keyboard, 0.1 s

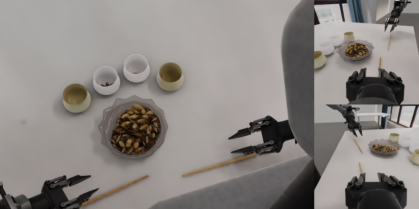R 198 1035 390, -87 49 -9, -11 -1 99, 38. L -164 1034 285, 72 49 49, 56 1 -83, 39. Camera 1101, 0 90 44, 100 0 0

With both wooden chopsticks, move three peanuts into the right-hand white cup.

R> a3 f4 s5 q2 x5 L> d4 f4 s2 e2 x6
